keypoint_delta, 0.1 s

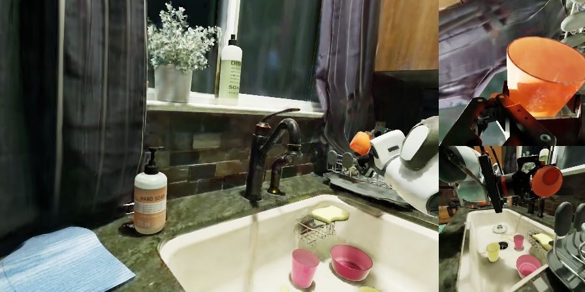R 450 91 724, 12 -14 98, -21 96 17, 66. Camera 291, 2 18 98, 100 -9 0

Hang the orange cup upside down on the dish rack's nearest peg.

R513484506522526495519441492
